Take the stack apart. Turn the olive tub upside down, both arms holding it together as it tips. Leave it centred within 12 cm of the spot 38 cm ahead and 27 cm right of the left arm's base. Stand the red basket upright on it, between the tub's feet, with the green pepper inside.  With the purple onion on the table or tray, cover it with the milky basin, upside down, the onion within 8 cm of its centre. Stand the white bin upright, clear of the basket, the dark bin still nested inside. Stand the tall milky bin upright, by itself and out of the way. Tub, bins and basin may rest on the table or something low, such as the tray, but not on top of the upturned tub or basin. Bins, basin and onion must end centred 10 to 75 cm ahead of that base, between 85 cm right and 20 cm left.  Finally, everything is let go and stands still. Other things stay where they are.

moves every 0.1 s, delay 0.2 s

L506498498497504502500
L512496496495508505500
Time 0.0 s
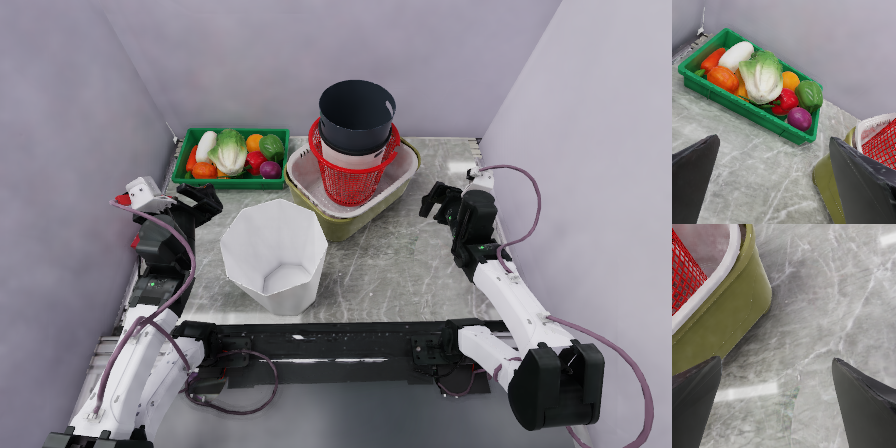C559 R576667372503533594597521489090 L423642356473504596586455525089

L520491493491513508500
L528483491490518510500
L533474490490521511500
L535475489489522512500
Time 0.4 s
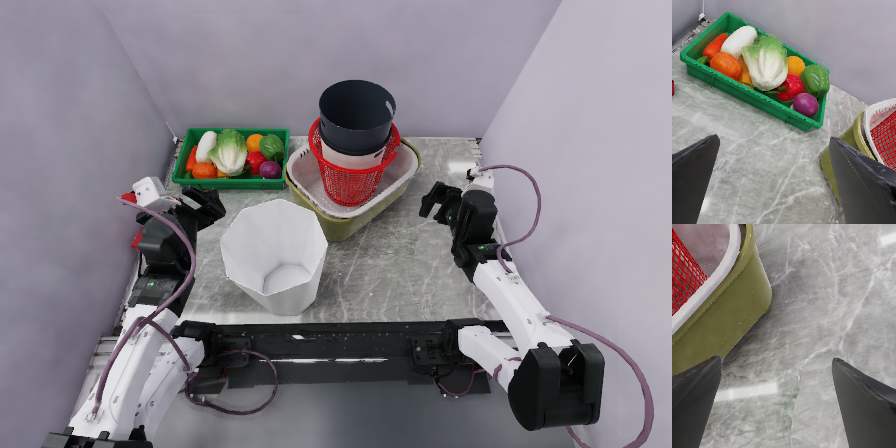C559 R576667372503533594597521489090 L426645355478511597588460525089

L535481488487523513495
L535487488486523514495
L533488486486523514494
L533486485487523513500
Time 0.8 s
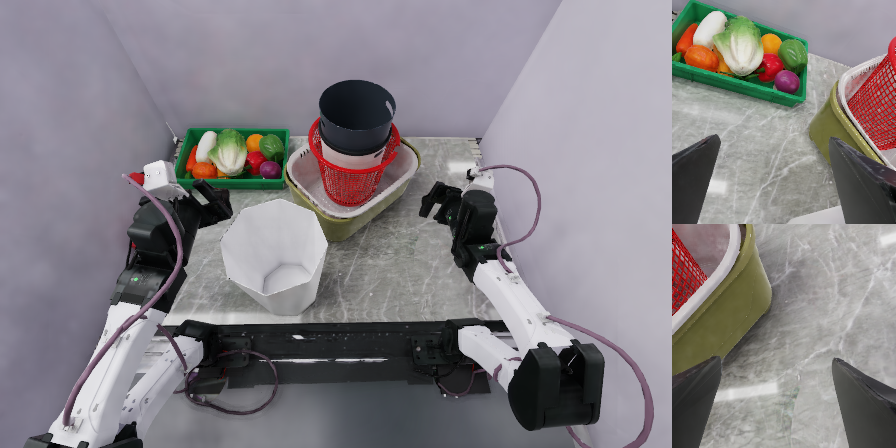C559 R576667372503533594597521489090 L435639352495519598595471510087

L532484484487523513500
L532483484487522513500
L532484483487522513500
L531485482487522513500
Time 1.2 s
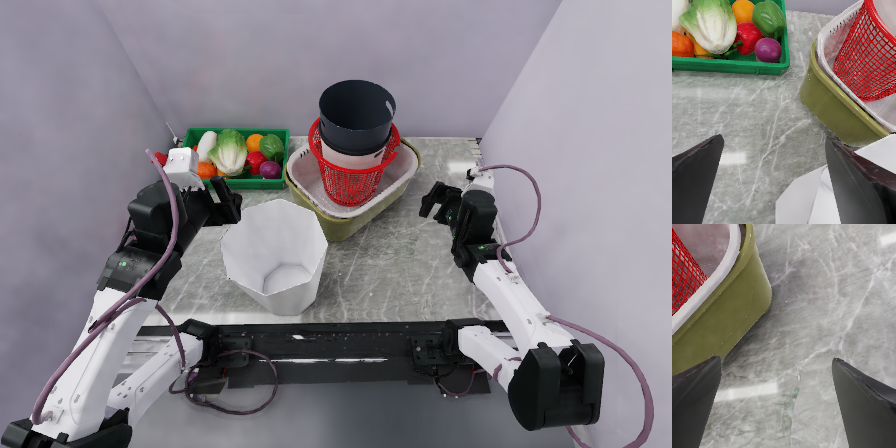C559 R576667372503533594597521489090 L445636349514536592598484492083

L532487477487522513495
L534486472487521513495
L536488466488519512493
L533492463489515512500
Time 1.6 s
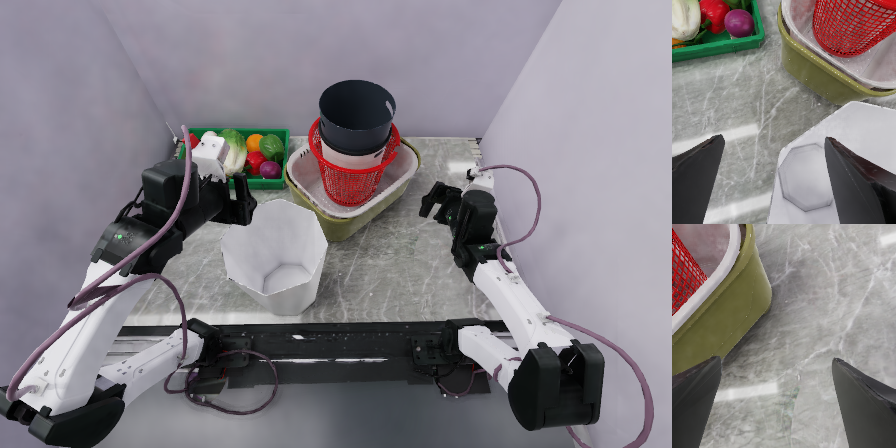C559 R576667372503533594597521489090 L456633345527552581596493472078

L526496464491510511500
L521497464493504510500
L519496465495500508500
L520496465496498507500
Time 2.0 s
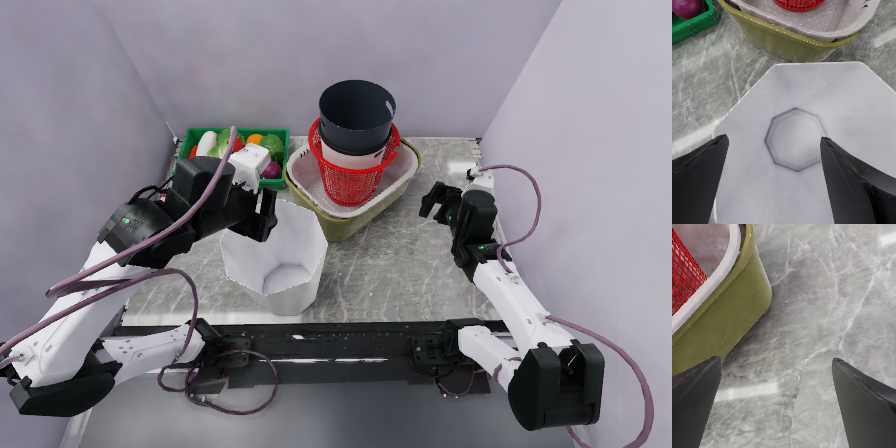C559 R576667372503533594597521489090 L468632335535563570589500455075

L510495477498495504500
L508495478499493503493
L508496476500492502493
L515495469501493502494
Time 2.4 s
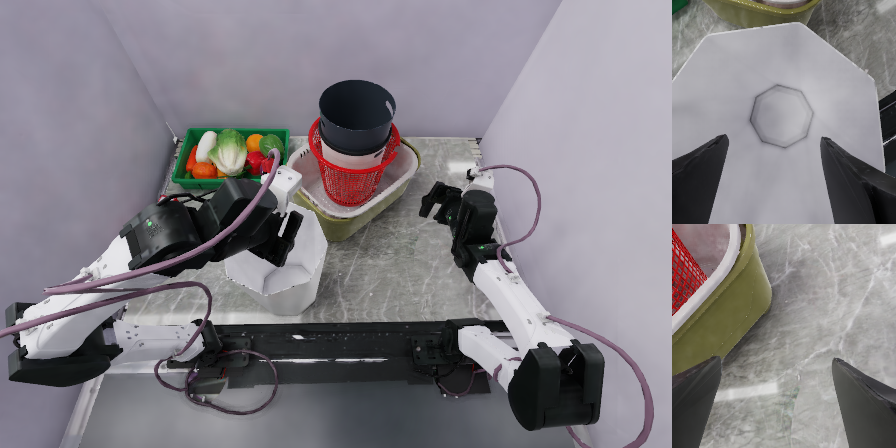C559 R576667372503533594597521489090 L477634324533570564586505449074

L512494477501494501500
L509496480502491501500
L506496482502489501500
L508495479503490500500
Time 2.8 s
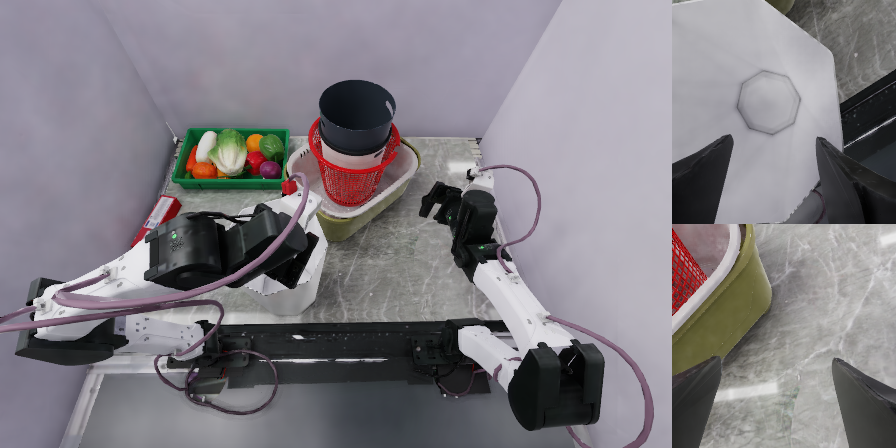C559 R576667372503533594597521489090 L483636315530572562586508449068

L509495480502492500500
L503494489503492499500
L500492493503492499495
L499491494503493499495
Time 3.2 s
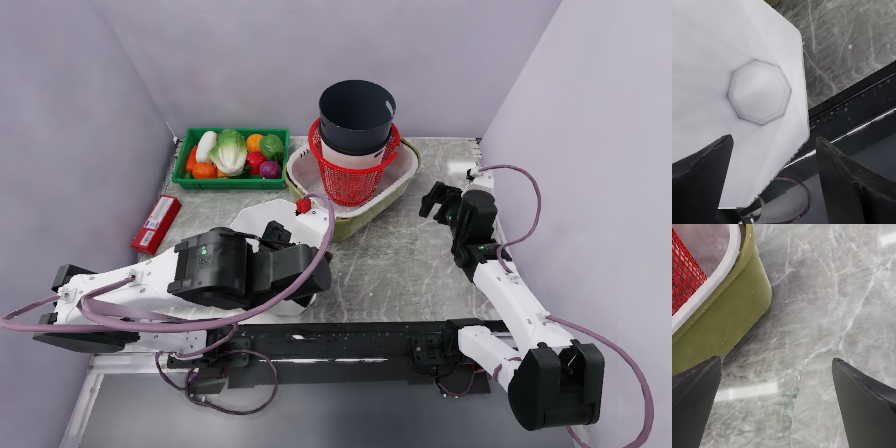C559 R576667372503533594597521489090 L489637307525573563588510453068

L500491494503494499500
L501493495503495499500
L500493496504496499500
L500492497504496499500
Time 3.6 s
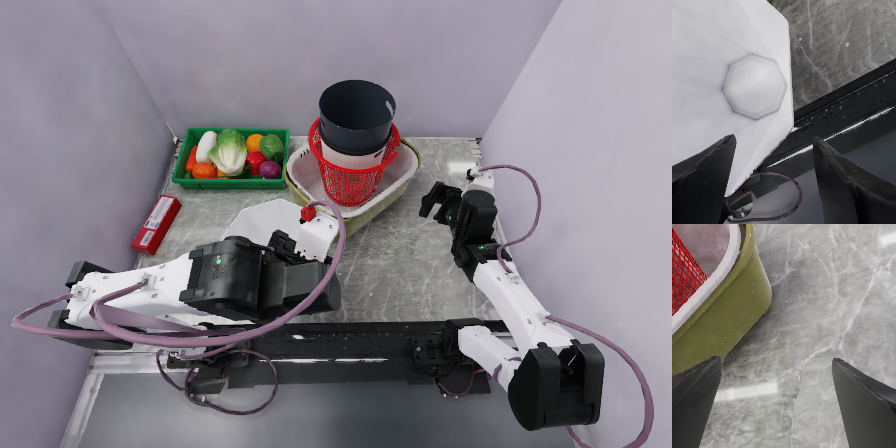C559 R576667372503533594597521489090 L490638304523573564589511456063

L500491497504496499500
L500491498503497499500
L498491500503497499500
L497491502503497499500
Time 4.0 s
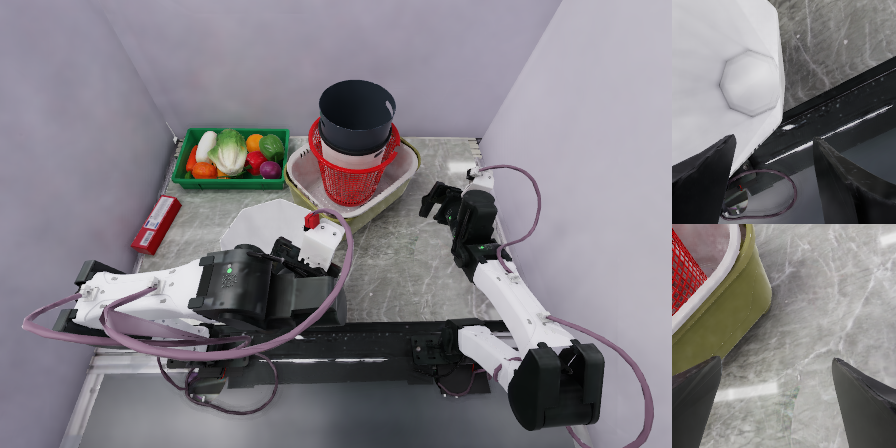C559 R576667372503533594597521489090 L491638301522573565590511457063

L496490503504498499500
L497490503504498499500
L497490504504499499500
L497491504503499499500
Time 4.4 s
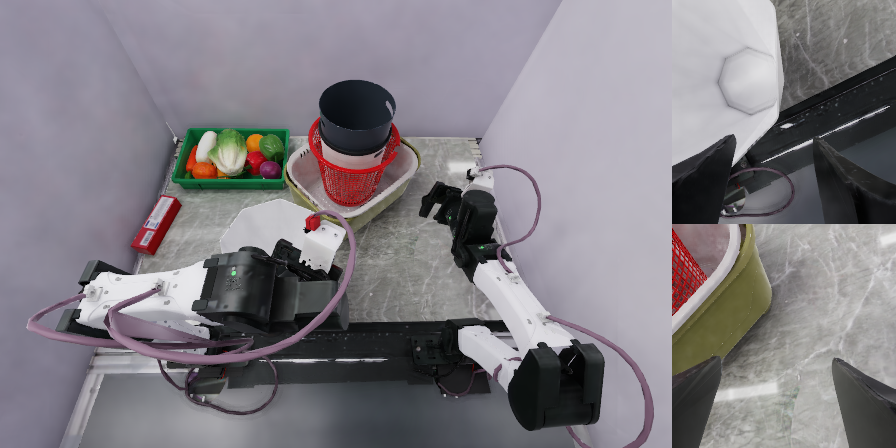C559 R576667372503533594597521489090 L492638301521573565590511458063

L497492504503499499500
L497495502
L498497501
hold
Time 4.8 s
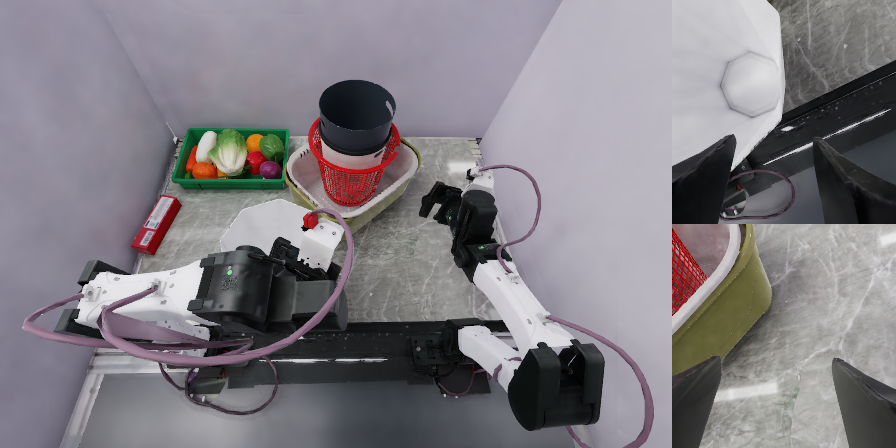C559 R576667372503533594597521489090 L491636302521571567591511459063

hold
hold
hold
hold
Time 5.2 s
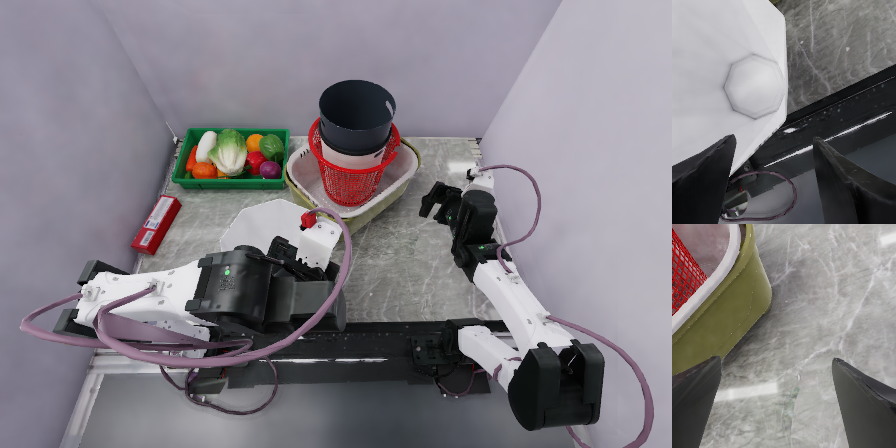C559 R576667372503533594597521489090 L491636302521571567591512459063

L506511509
L511521517500499500500
L514531526
L514535530
L514531528499501498495
L514525523498503496495
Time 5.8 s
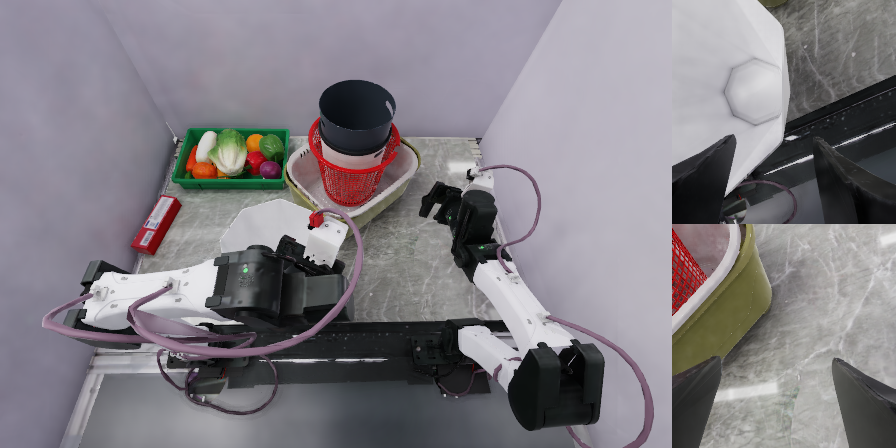C559 R576667372503533594597521489090 L493642306517571569591515462063

L512516515498503495500
L509509508498504495460
L506504502498504496460
L503503500498503497460
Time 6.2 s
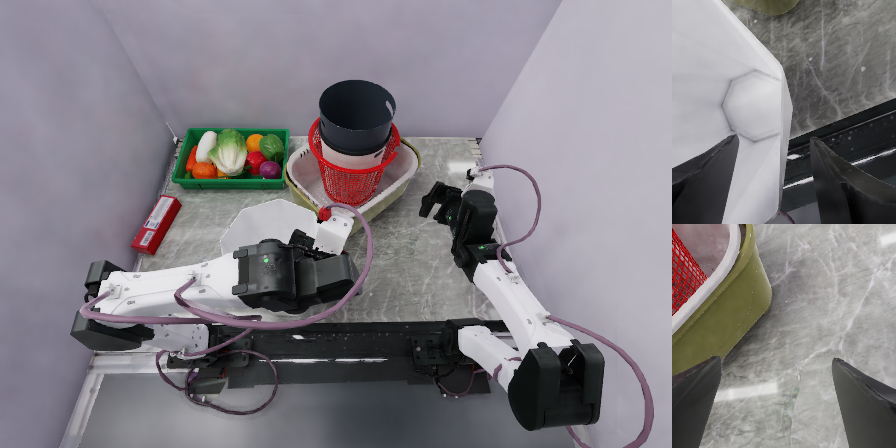C559 R576667372503533594597521489090 L495649314516570569592515463053

L500503500497502498479
L499504500497501498484
L497504500
L496503501
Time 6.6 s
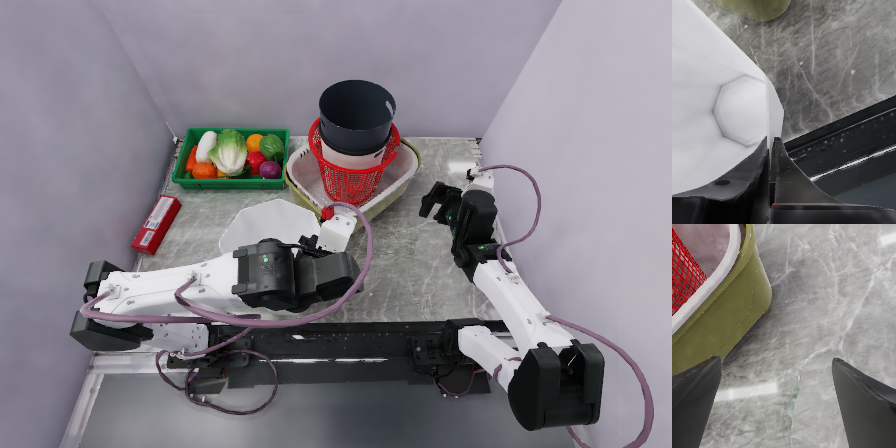C559 R576667372503533594597521489090 L497649314520571568591511461002

L499503500
L500504500
L500494500
L500485500
